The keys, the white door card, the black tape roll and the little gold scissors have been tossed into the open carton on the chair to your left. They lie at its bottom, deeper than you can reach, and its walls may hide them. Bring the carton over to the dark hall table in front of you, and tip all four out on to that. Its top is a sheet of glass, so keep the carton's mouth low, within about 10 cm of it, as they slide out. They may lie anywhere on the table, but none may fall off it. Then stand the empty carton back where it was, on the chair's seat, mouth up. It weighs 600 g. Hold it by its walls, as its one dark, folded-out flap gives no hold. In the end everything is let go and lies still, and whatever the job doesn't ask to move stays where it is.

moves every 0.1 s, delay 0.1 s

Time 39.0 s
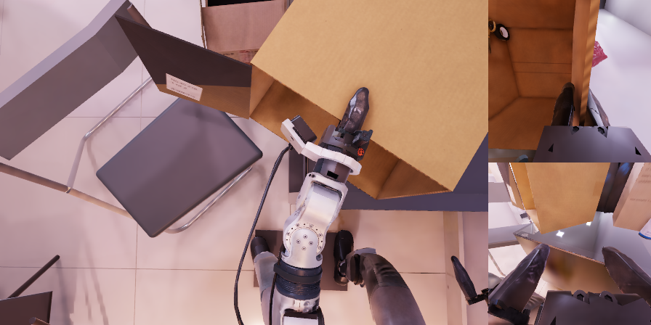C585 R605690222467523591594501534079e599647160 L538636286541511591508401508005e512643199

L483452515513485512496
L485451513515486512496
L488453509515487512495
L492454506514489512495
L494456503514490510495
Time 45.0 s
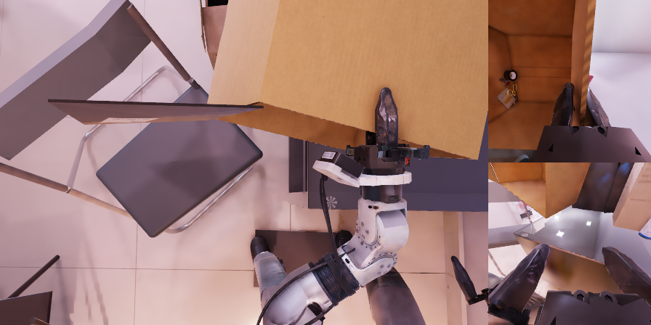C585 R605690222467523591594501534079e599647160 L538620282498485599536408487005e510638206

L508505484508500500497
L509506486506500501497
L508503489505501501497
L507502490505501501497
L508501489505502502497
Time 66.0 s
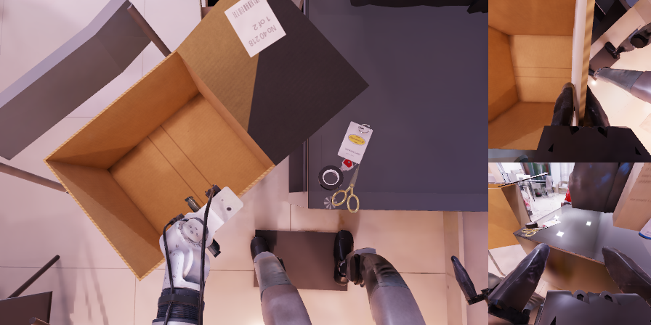C585 R605690222467523591594501534079e599647160 L476693237514597520564507424009e473623191

L503502495498500499529
L502502494497499499509
L501502495
L499502496
L499502498
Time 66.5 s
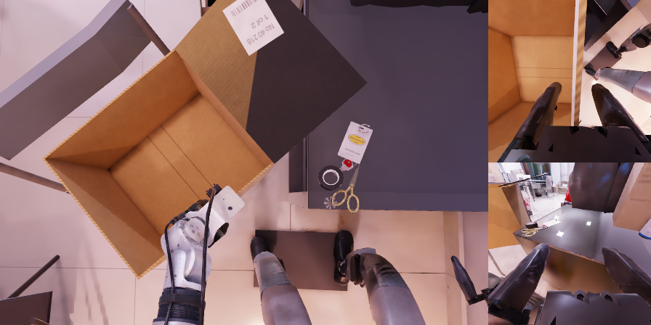C585 R605690222467523591594501534079e599647160 L477693237513597520564507423043e473623191

L498493497
L497483496
L497468494
L498459493
L498454492
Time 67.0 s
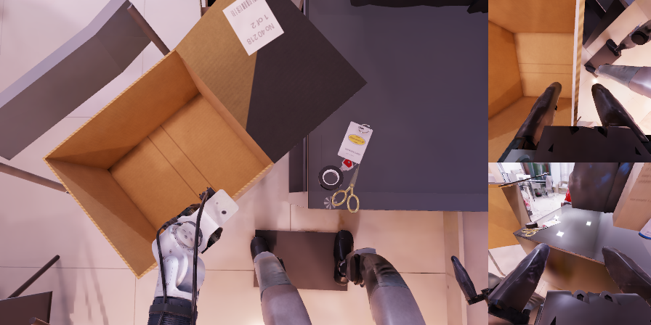C585 R605690222467523591594501534079e599647160 L473686235511598519564507424043e471618188

L501454493
L502461495
L502470497
L503484499
L502493501
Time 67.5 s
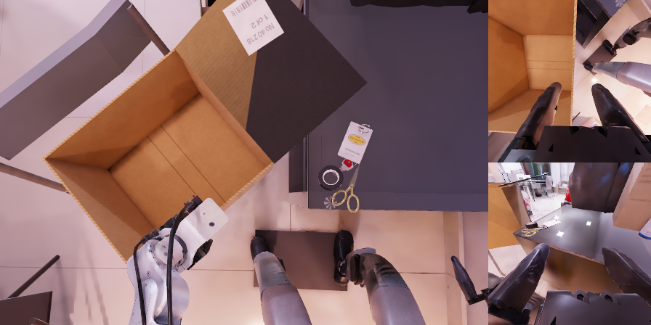C585 R605690222467523591594501534079e599647160 L471669232512598519564507423043e467605183

L502498501
L500498502
L500498502
L499498502
L499498502
hold
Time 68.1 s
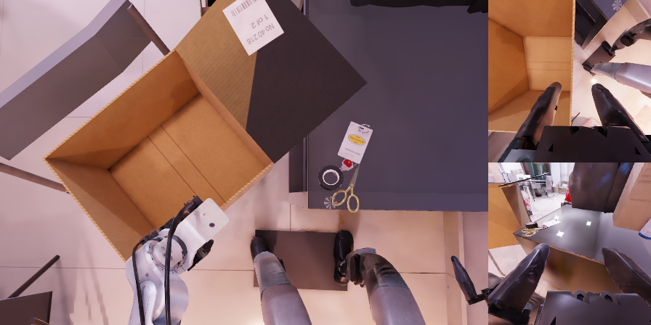C585 R605690222467523591594501534079e599647160 L472668232513597519564506423043e467604183

hold
hold
hold
hold
hold
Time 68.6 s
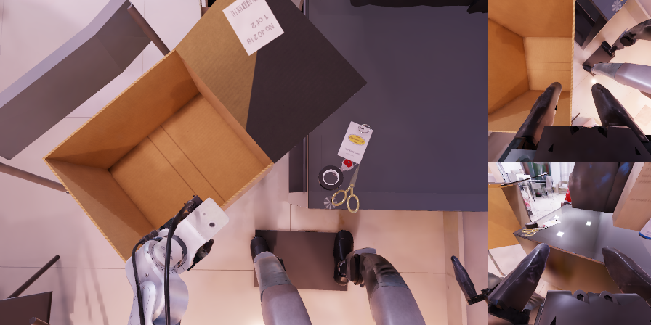C585 R605690222467523591594501534079e599647160 L472668232514597519564506423043e467604183

hold
hold
hold
hold
hold
